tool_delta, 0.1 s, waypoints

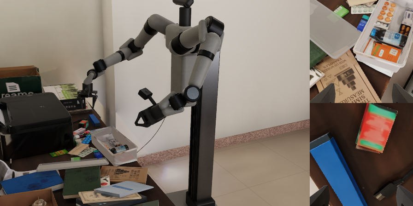R -377 726 1925, -4 99 -16, -100 -4 0, 59. L -56 582 1378, -66 58 48, 59 0 81, 49. Base. Camera 832, 0 34 94, 100 0 0

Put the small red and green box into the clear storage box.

R509507497498506519501 L500500500500500500501 B500500500
